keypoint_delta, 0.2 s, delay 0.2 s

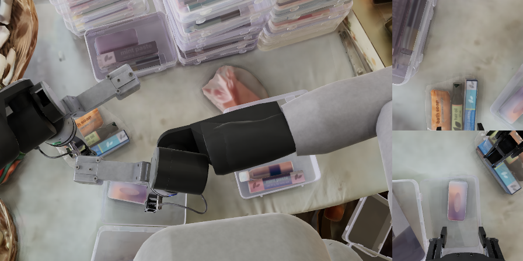R -82 1077 99, -20 98 0, 14 3 99, 52. L -214 1076 186, 6 100 3, 56 -1 -83, 59. Camera 1142, 0 98 19, 100 0 0

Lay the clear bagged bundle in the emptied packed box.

R486502491498501512500497503 L497500510499500495501499507
